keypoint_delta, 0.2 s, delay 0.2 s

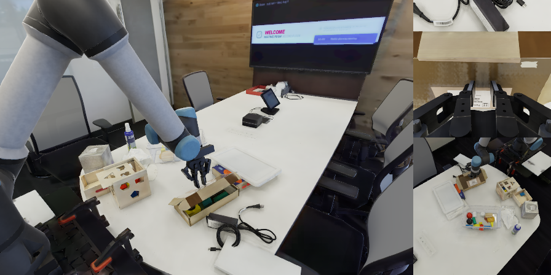R -43 527 648, 15 97 -20, -80 0 -60, 23. Camera 636, -1 45 89, 100 3 0

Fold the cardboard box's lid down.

R505513494500499498500499498
